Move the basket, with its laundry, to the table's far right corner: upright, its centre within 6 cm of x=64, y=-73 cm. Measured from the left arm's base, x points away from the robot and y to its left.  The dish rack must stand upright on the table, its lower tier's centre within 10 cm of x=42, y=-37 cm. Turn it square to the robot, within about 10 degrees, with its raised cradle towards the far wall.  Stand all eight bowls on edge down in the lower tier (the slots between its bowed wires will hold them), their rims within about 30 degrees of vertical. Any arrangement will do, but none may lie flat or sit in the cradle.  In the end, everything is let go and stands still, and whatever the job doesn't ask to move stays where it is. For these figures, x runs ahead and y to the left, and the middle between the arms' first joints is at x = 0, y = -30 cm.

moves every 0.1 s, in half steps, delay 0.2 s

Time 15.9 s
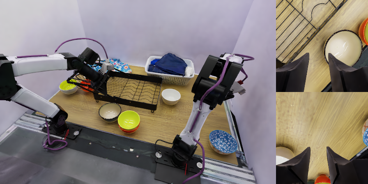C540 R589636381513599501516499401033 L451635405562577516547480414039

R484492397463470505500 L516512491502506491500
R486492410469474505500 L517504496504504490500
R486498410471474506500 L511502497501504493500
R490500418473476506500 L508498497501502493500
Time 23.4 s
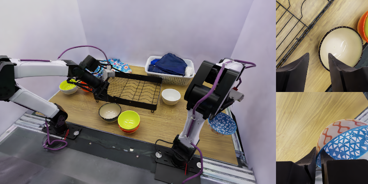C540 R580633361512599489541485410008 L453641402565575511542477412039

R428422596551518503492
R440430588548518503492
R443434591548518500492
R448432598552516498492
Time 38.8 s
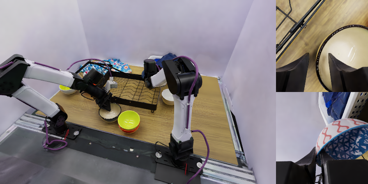C540 R516622456530519594507597478008 L455657398565575512542478412039

hold
hold
hold
hold
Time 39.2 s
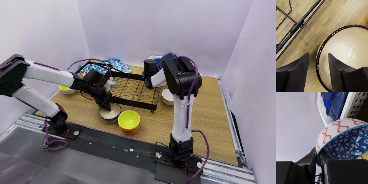C540 R516623456530520593508597477008 L455657398565575512542478412039

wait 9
R493488499511498499493
R487478496521498497493
R484482494528498496493
R482484490532498494493
R488488489534500492493
R494486489535502494493
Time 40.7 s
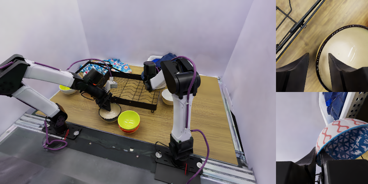C540 R515624455528515595508598482008 L455657398565575512542478412039

R501488493532504494493
R501494493531504495493
R503500497525504496493
R506506500520504496493
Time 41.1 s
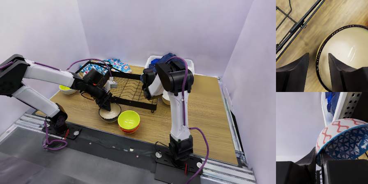C540 R513629454528505596512599491008 L455657398565575512542478412039

R504506498514502496493
R504504496510502498493
R502496491510502498493
R498500487507502498493
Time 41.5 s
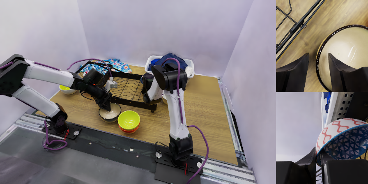C540 R514633455529499596513599497008 L455657398565575512542478412039

R496502483
R495506479503500497493
R492512476496500496493
R489518477490498496493
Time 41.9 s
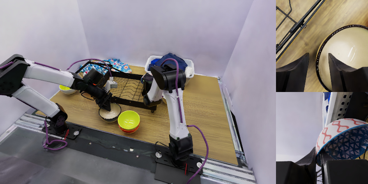C540 R514633453530497595512599499008 L455657398565575512542478412039

R489524482481498497493
R491530486473498497493
R498532496466498499493
R507534504460500499493
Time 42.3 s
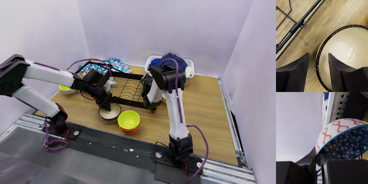C540 R514633451530497595511599499008 L455657398565575512542478412039

R509536511456500501493
R508538515455498500493
R504536520453496501493
R500528518456494504493
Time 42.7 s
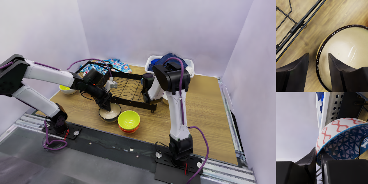C540 R515635452531509595508599488008 L455657398565575512542478412039

R500516524461494505493
R502504528466496508493
R500504518475496504493
R500504508482496502493
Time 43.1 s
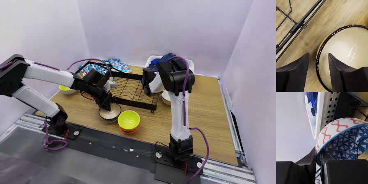C540 R516636456531524592506596473008 L455657398565575512542478412039

R500506500487496502493
R501504499490498502493
R501504499492498500493
R500504497492498500493
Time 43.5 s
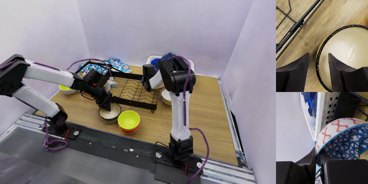C540 R516636458530529591505595468008 L455657398565575512542478412039

R500504497492498500493
R500504497493498499493
hold
hold
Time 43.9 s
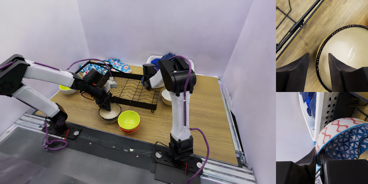C540 R516636458529531590504594466008 L455657398565575512542478412039

hold
hold
R500500500499500499522 L500500500500500500461
R500500500499500499522 L500500500500500500461
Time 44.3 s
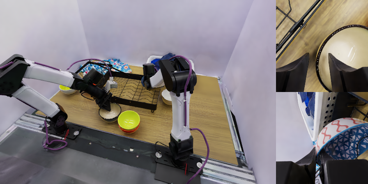C540 R516636458529533590504593465008 L455657398565575512542478412039

R500500500501500499520 L500500500500500500475
R501490501 L497502500500500500490
R502486504507502501500 L497502500500500500490
R502486504506502500500 L497502500500500500490
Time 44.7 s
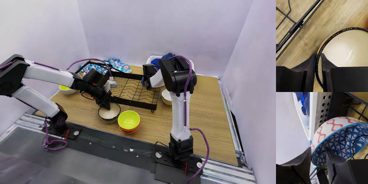C540 R516638457528536589505592462028 L455656398565575512542477412011

R502486504506502500500
R498484490 L499490499
R496480478 L499476499
R489474452 L499446499
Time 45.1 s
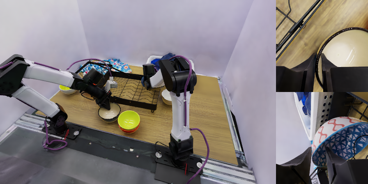C540 R516638458528535590505593463028 L455656398565575512542477412011

R483474429 L500418500
R485488433 L506418505
R491476444 L516406512507502495491
R498458458494504500500 L521406513510502495491
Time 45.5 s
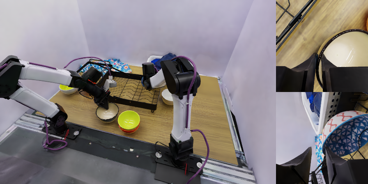C540 R514631452527531591505594466028 L453652397563577510543477413010

R521454449485500492500 L534398519521506497491
R536454441479496484500 L551386530534510495491
R554472433470492476500 L560386535542514495491
R565498430463486467500 L562394542547512496491
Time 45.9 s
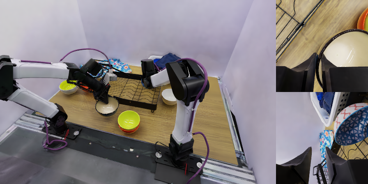C540 R513620446527529592505595469028 L455642398562577513542481411010

R563528438458484466500 L551416542541508499491
R560544436454482464500 L551424542541506499491
R556552432451478462500 L551422545542506498491
R550552435453478466500 L552420544541506496491
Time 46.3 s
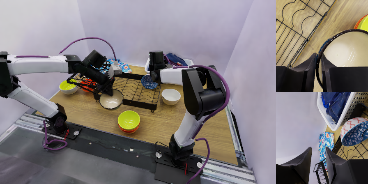C540 R522608439527531591515592465028 L462630401563575521534498406010

R554540430456478466505 L558416546544508493491
R555534429456476466505 L559414548545508492491
R549532436459478468500 L558420543543508490491
R552522436459476468500 L562418545546508490491
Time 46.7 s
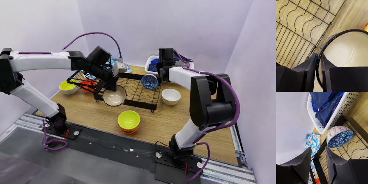C540 R532608430527539588530583454031 L467625404562573529528514405010

R552512436460476467500 L568414550549508487491
R548508441462476471500 L568412550546508485491
R549506436463476470500 L574410552549508482491
R551506433460476470500 L575406554551508481491
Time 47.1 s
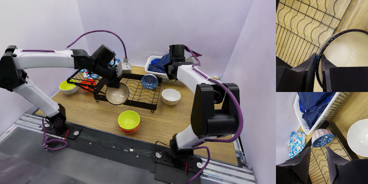C540 R541608422527547584545571446032 L472622407560571535520529407010

R545510438463476472500 L574408550550508480491
R550506435462476471500 L576406549550510480491
R550506432462474471500 L577406552553508480491
R547506438463476475500 L572404551550508477491
